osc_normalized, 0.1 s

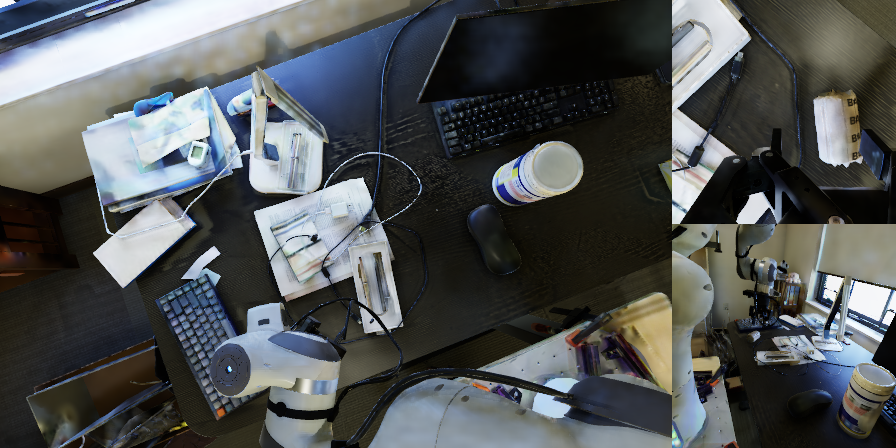R 358 462 108, -18 -19 -97, -58 81 -5, 67. Camera 498 333 1048, 8 -3 -100, -39 -92 0

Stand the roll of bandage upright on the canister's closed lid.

[-0.007, 0.024, -0.051, -0.005, 0.020, 0.017, -0.49]
